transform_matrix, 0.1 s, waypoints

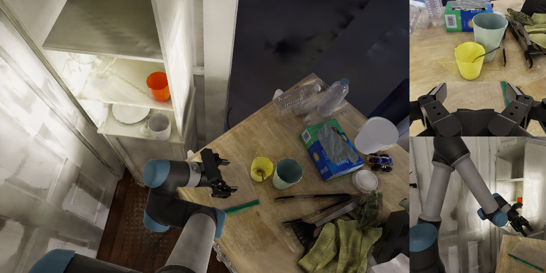R 496 -169 123, 18 -77 -61, -97 -25 3, 85. Camera 196 -82 997, 45 0 -89, 0 -100 0
matrix: 0.176 -0.967 0.182 0.496 -0.582 -0.251 -0.773 -0.169 0.794 0.030 -0.607 0.123; gripper: 0.085

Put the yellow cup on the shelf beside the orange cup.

matrix: 0.086 -0.985 0.150 0.519 -0.497 -0.173 -0.850 -0.193 0.864 -0.002 -0.504 0.088
